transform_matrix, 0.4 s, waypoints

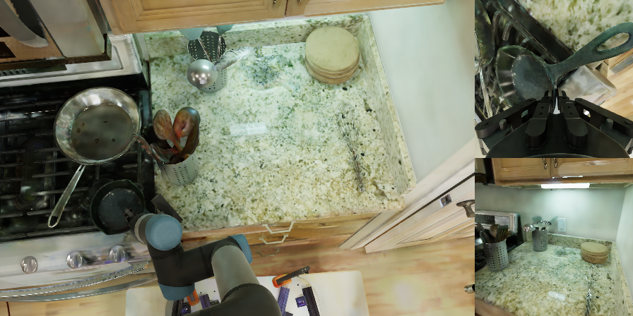R 401 304 74, 30 42 -86, -68 -53 -50, 7. Camera 101 50 1227, 38 -4 -93, -12 -99 0
matrix: 0.664 -0.684 0.302 0.401 -0.737 -0.531 0.418 0.304 -0.125 -0.500 -0.857 0.074; gripper: 0.007

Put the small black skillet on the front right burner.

matrix: 0.664 -0.685 0.300 0.434 -0.737 -0.532 0.416 0.344 -0.125 -0.498 -0.858 0.066; gripper: 0.000
